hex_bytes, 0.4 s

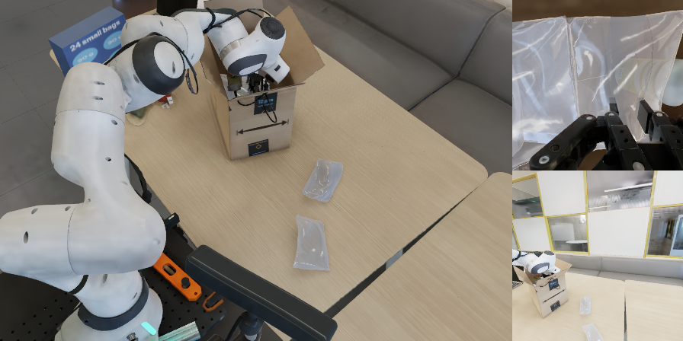R -14 948 1103, -19 90 38, -12 -41 91, 28. Camera 1098, 0 78 62, 100 -1 0

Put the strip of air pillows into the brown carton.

7FB7D687F89C810807FFF
